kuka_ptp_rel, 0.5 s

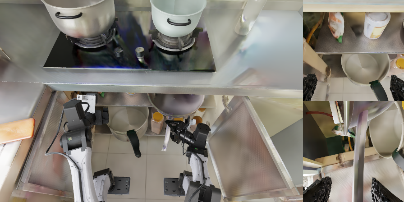R joints -13 59 16 16 -63 77, 266 -99 408, 60 77 -21, -27 -5 -96, 52. L joints 18 52 64 -49 15 11, 275 232 548, 81 -2 -59, -2 -100 0, 94. Camera -102 -16 1218, 54 0 -84, 2 -100 1

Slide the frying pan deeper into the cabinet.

R: PTP_REL {A1 0.67, A2 -4.29, A3 -2.86, A4 0.39, A5 3.24, A6 2.19}
R: GRIP(0.0)
